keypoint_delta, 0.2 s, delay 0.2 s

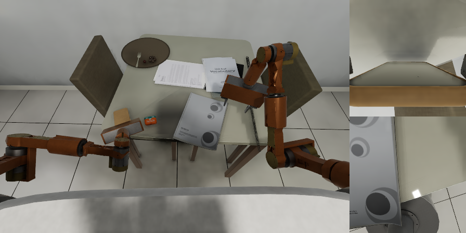R 264 586 433, 3 100 8, 92 0 -40, 83. L -242 680 395, -27 72 64, -92 0 -39, 73. Base. Head 0 56. Camera 736, 0 84 55, 100 0 0

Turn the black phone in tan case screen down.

R500500500500500500500500500 L494500513557534475481532443 B500500500
